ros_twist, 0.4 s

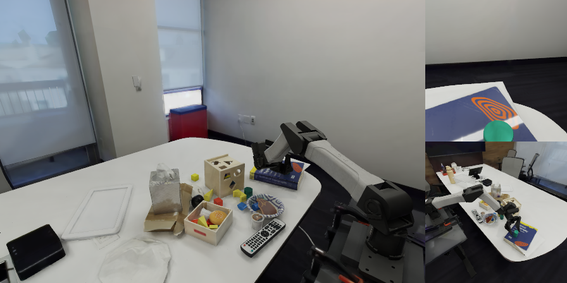R 408 -436 81, -31 -94 -16, -95 31 5, 68. Camera 42 539 602, 61 -71 -36, -76 -65 -2

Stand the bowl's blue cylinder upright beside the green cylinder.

twist: {linear: {x: 0.016, y: 0.077, z: 0.146}, angular: {x: 0.03, y: -0.03, z: 0.19}}
gripper: {position: 0.068}
